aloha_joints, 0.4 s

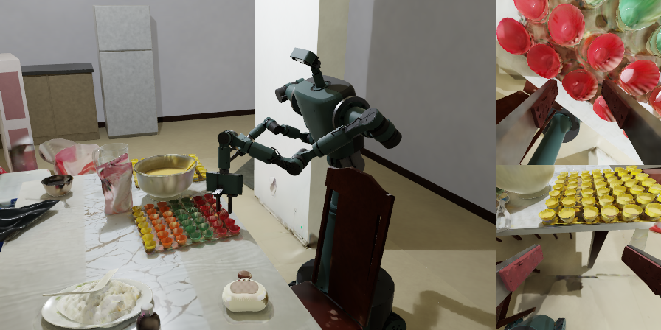R joints 93 -85 69 134 -20 -63 -157, 328 -411 71, 80 1 -60, -3 -100 -5, 86. L joints -154 -126 117 -54 19 111 -74, 516 138 56, 9 21 -97, 60 -79 -12, 46. Camera 976 1677 827, -32 -88 -34, -94 34 0
[-2.685, -2.204, 2.048, -0.951, 0.337, 1.934, -1.290, 0.54, 1.626, -1.484, 1.207, 2.337, -0.350, -1.102, -2.733, 1.00]

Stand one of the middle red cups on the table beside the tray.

[-2.628, -2.186, 2.033, -1.066, 0.338, 1.927, -1.282, 0.54, 1.626, -1.484, 1.207, 2.337, -0.350, -1.102, -2.733, 1.00]
